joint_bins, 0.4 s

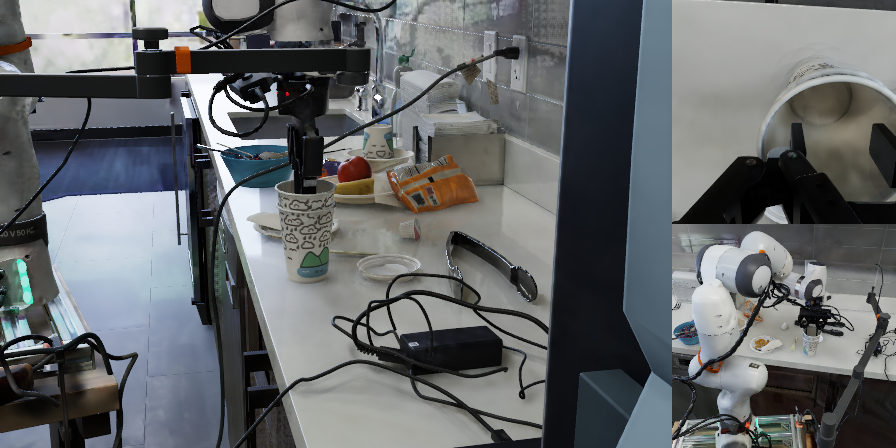R joints -16 -3 -26 -131 -1 129 -30, 379 -339 130, 0 -1 -100, 20 98 -1, 47. Camera -111 -1482 424, 41 87 -26, 90 -43 -1

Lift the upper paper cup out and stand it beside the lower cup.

128 117 129 137 122 108 133 135
